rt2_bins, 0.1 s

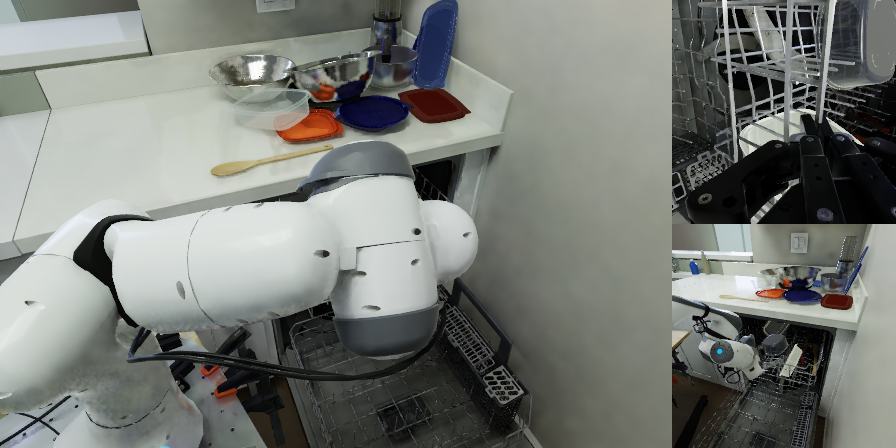R 599 163 -232, 19 68 -71, 16 69 71, 5. Camera 50 -420 547, 45 63 -64, 81 -59 -1

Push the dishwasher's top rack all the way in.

0 131 139 128 131 127 128 255
